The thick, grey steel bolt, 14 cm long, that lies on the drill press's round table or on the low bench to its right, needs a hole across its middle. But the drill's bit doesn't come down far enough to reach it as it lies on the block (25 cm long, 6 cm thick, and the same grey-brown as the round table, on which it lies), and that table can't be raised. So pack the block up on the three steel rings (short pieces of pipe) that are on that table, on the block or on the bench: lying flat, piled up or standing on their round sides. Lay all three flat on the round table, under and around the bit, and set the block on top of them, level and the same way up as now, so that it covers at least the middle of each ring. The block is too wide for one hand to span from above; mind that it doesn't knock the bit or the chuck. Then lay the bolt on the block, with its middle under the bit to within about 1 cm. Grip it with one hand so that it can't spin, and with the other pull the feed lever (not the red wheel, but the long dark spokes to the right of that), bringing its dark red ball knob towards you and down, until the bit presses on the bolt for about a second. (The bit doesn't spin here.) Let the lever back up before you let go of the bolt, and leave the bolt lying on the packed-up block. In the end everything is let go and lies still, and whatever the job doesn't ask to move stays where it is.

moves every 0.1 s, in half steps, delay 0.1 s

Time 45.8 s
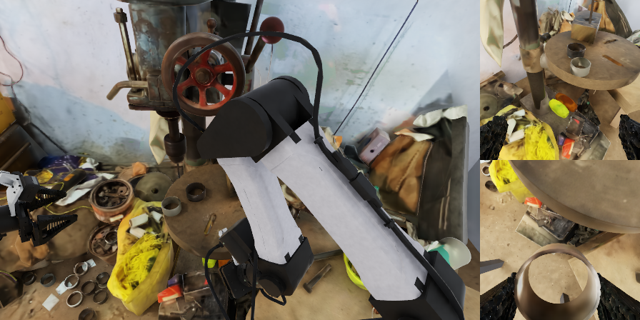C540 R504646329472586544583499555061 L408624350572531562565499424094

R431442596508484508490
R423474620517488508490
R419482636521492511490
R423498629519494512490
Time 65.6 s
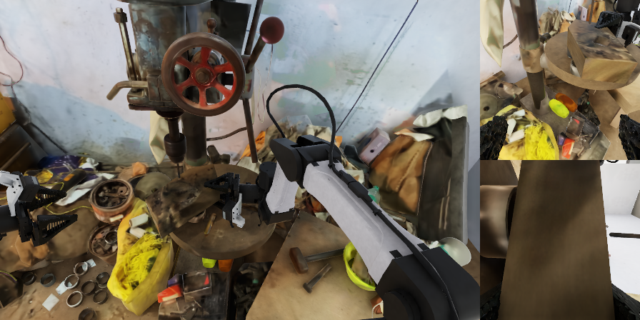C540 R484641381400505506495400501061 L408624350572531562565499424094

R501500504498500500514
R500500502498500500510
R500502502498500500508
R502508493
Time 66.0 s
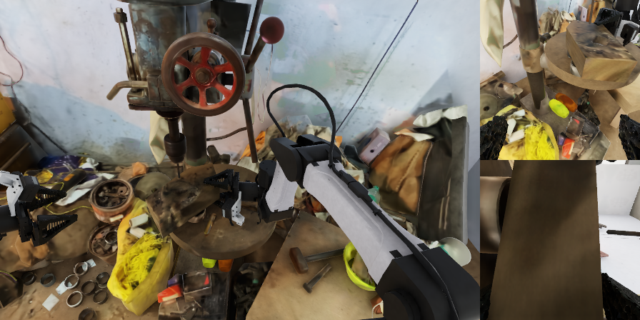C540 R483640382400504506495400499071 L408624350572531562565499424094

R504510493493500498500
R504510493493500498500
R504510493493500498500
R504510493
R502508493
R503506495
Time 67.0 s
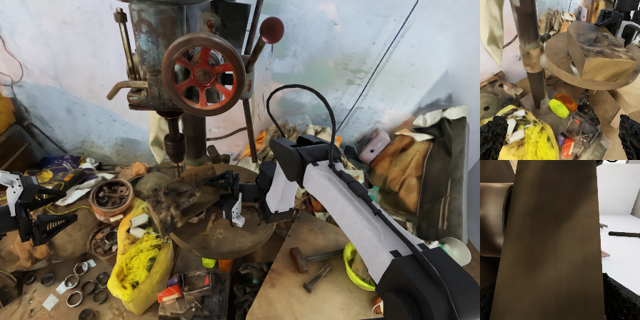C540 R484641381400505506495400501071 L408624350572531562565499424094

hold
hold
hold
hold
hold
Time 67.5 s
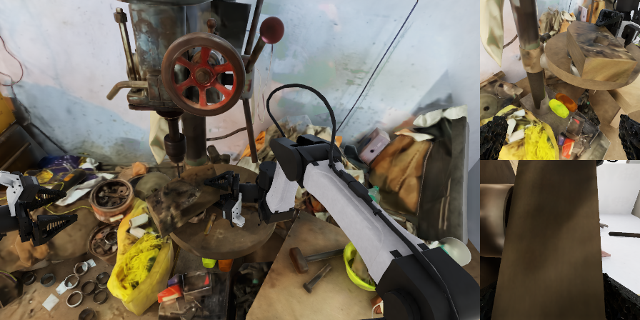C540 R484641381400505506495400501071 L408624350572531562565499424094

hold
hold
hold
hold
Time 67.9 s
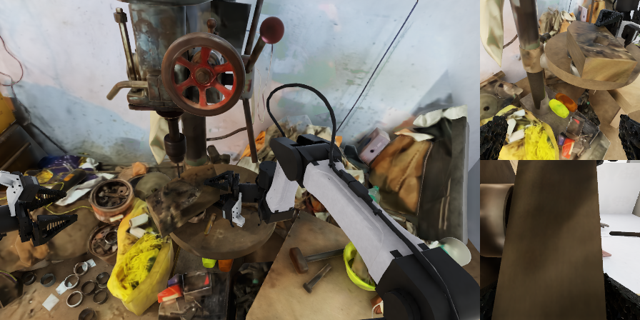C540 R484641381400506506494400502071 L408624350572531562565499424094

R509500504502502501500 L503494505505500505460
R518500508502504501500 L505488511511500510460
R536498520502510500500 L534490506512502514475
R553500530500514500500 L563486503512504516495
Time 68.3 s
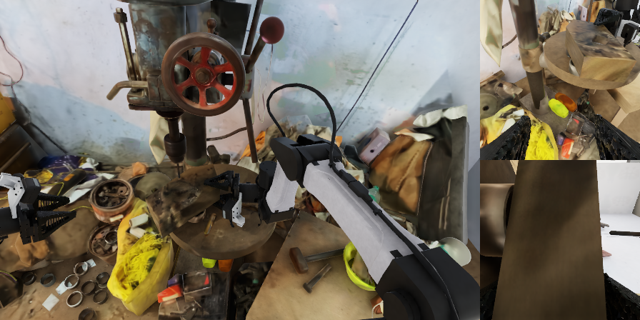C540 R485641382400506507494400502071 L410625349572531562566499425053

R567492547502518500500 L597480500510508516500
R570484559502522500500 L612478503511510518500
R573490560500524498500 L619474505511508518500
R572500558497528495500 L620472509509508520500
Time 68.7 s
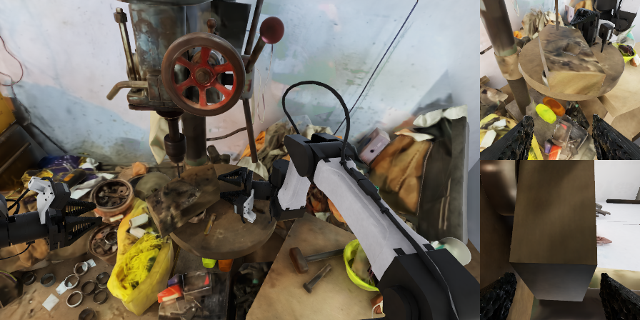C540 R496640389402506517494400503071 L433623343577533555559498419051

R579498544479542481500 L623476506507506519500
R586490530463554466500 L626480508502506518500
R590464523450562457500 L628480515506506515500
R592448529449566453500 L629478529512506514500
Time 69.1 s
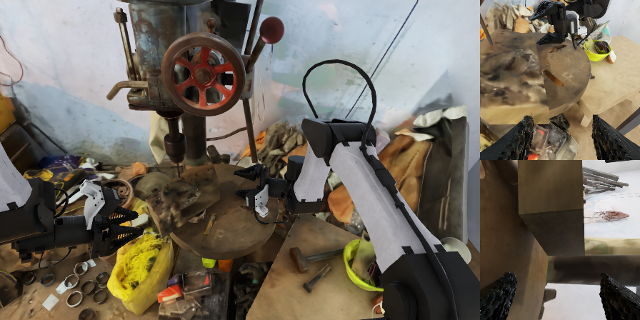C540 R508636391409522535485404523071 L459622335582540542548493412051

R598450523447570452500 L632488535515510511500
R603464509443572453500 L637502529514512507500
R606476504445576460500 L636532515505516505500
R610478503449580468500 L633552512503518503500
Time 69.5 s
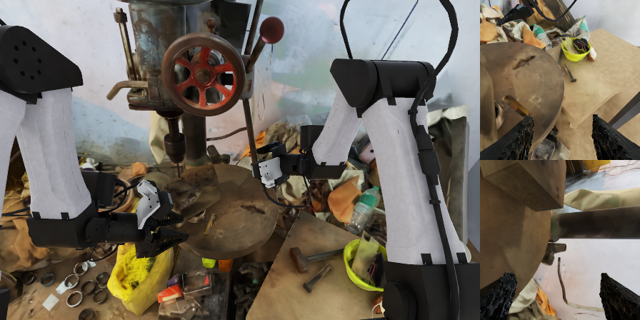C540 R521620395431549553477415548071 L484624333586543527532495405051

R613494505459586484500 L616550518505516503500
R615508506468592496500 L601546516507514502500
R613530498480594511500 L566526516510508500500
R610538495491596523500 L539514517512502499500
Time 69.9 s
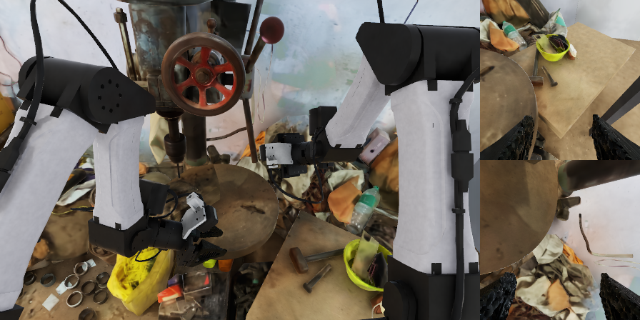C540 R535619393458564564495428569071 L502632331589544513518493402051

R603544493504596532500 L515504519512498499500
R599552494514594538500 L505498521512496499500
R597574486513594542500 L504496524512494499500
R596584480513596542500 L503498520512494499500
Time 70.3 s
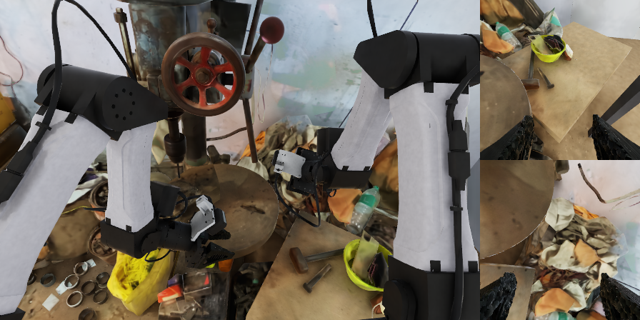C540 R548629387480564575535433566071 L504633331589544512517493402051

R596580478513596542500 L503498520512494499500
R594576472514596540500 L503498520512494499500
R597592453505598538500 L502496518510496500500
R599610436499600535500 L504494516508496500500
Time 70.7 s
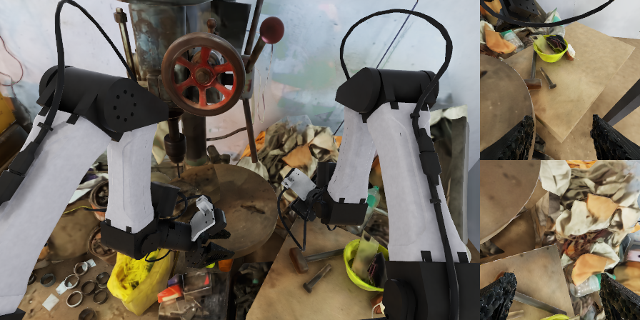C540 R560645379502565576570445546071 L504634333589544515518496402051

R590616432497598536500 L502494510506498499500
R581614438498598533500 L503496505
R570610443500598533500
R561614439498600533500
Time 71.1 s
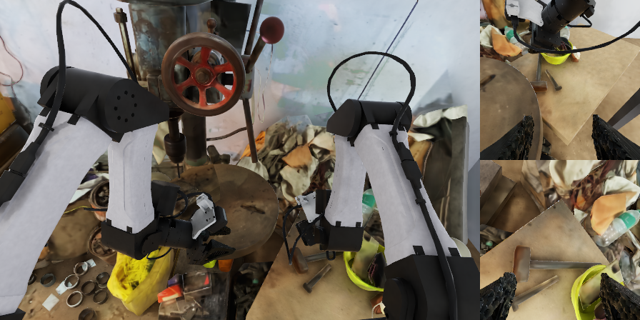C540 R570663369521572566591461513071 L504633334589543517520499402051

R550622428492598535500
R538630414484598535500 L499502496
R523632410481596538500
R512632408477594541500
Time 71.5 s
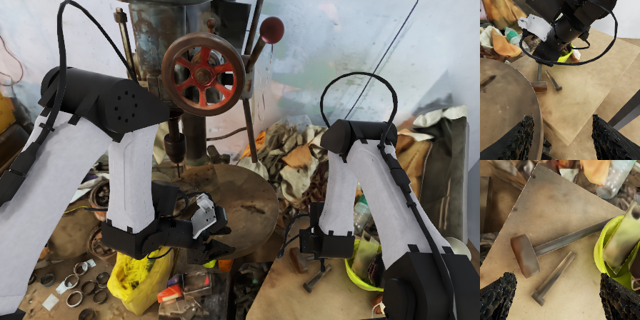C540 R574679363532580550594480473071 L504633334589543517519499402051

R503630406477592541500
R498630403475590539500
R496622410478580534500
R496614417479572532500
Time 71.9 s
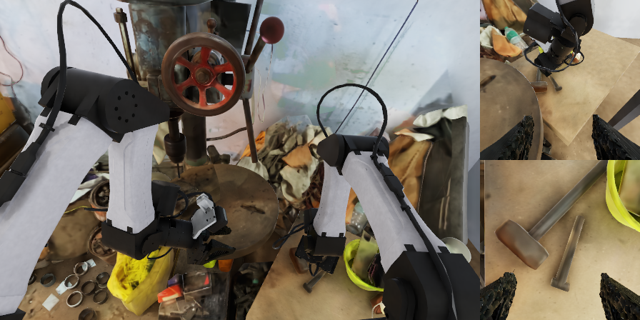C540 R574694358531589532579495438071 L504633334589543517519499402051

R500586434486550520500
R504562451492532510500
R508542457493518504500
R507534461494510500500
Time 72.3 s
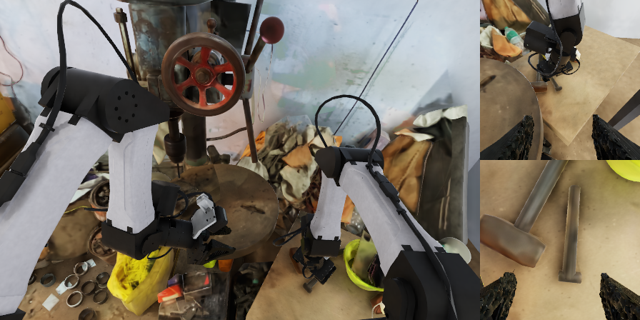C540 R573701357528592526566501425071 L504633334589543517519499402051

R506532459494508500500
R506532457491506498500
R506532457491506498500
R506532457491504498500
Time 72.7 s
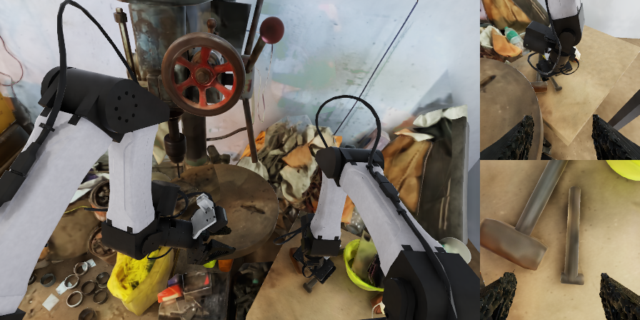C540 R573702357528592526565502424071 L504633334589543517519499402051

R506528457491504498500
R505516470493504498500
R506504490
R505498505
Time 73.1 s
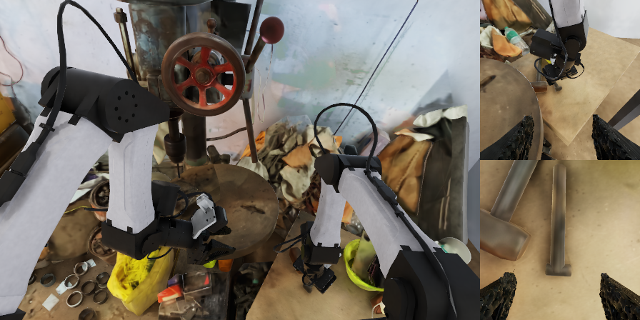C540 R573705351528594521564498423071 L504633334589543517519498402051

R506496507
R505496505
R505496503
R503498503
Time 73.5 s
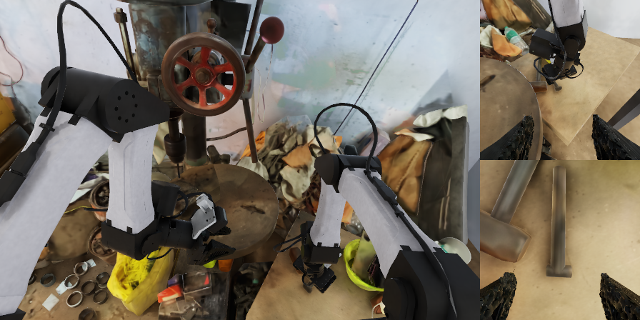C540 R574705351529593522564498423071 L504633334589543517519498402051

R502498501
hold
hold
hold
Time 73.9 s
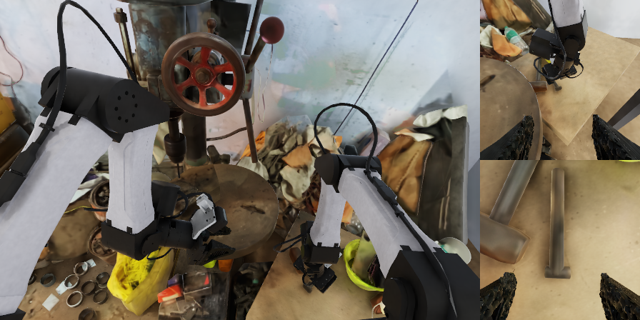C540 R574705351529593522564498423071 L504633334589543517519498402051

R500504498498498500470
R500512494494496501470
R502520493494496501484
R504528493494496501500
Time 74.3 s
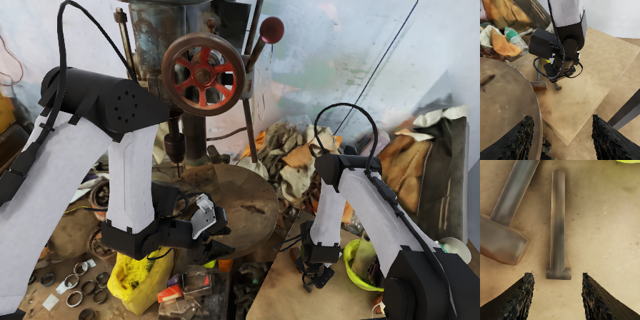C540 R575705353530593522563498423042 L504633334589543517519498402051

R505540486492496502500
R506548482490496502500
R507552486492496502500
R507554488492494502500
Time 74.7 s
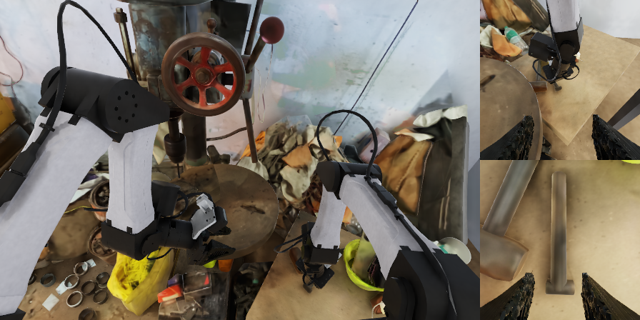C540 R577711354530593522563498422042 L504633334589543517519498402051

R504550493494494501500
R501546496497496503500
R498536499499496502500
R498530500500496502500
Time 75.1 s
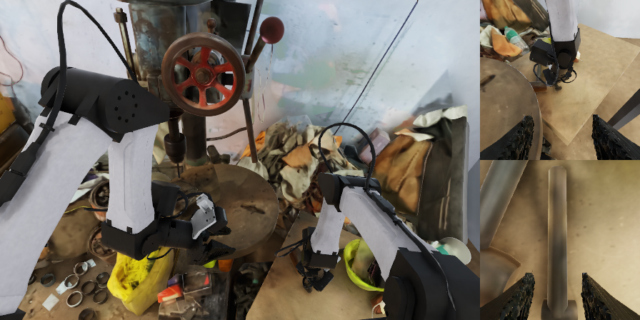C540 R578718356531593522562498422042 L504633334589543517519498402051

R496522493
R495518487497496503500
R494514485497496503500
R495512487497496503500
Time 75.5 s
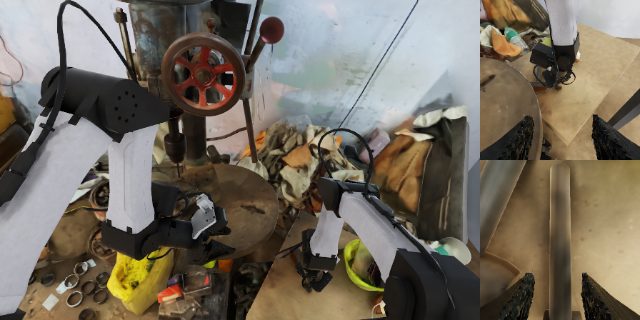C540 R578720356531592523562499422042 L504633334589543517519498402051

R495510489497496503500
R493510489497496503500
R493510489497494503500
R494510491497494503500
R493508489497496503500
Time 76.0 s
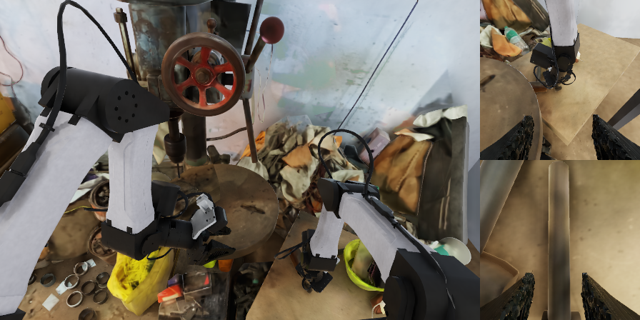C540 R578720355531592523563498422042 L504633334589543517519498402051

R494506493
R495502497
R494502501
R496502501
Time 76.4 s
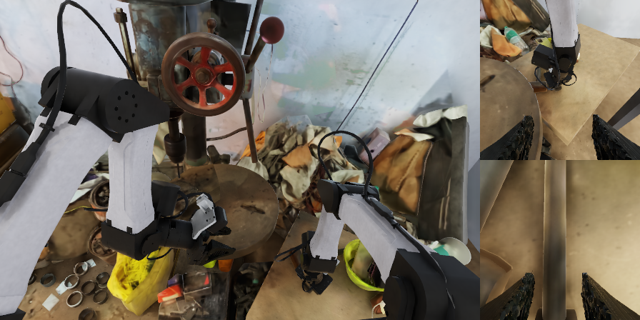C540 R578721354530593522564498423042 L504633334589543517519498402051

hold
hold
hold
hold
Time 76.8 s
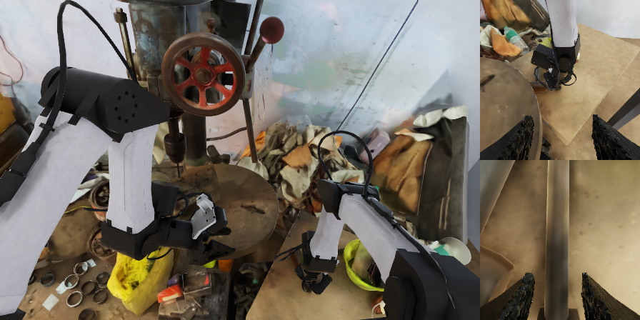C540 R578721355529593522564499423042 L504633334589543517519498402051

R500500500500500500460
R500500500500500500460
R500498500500500500481
R500500500500500500482
